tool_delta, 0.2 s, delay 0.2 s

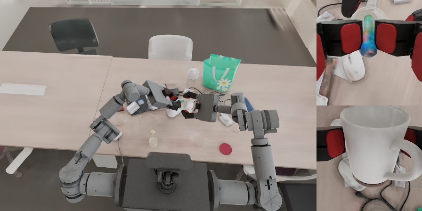R 189 1208 770, -56 65 51, 13 -54 83, 64. L 131 1124 747, 67 70 24, 33 0 -94, 2. Camera 1364, 0 84 54, 100 0 0

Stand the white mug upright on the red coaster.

R501502500500500500489 L498500523500501501498
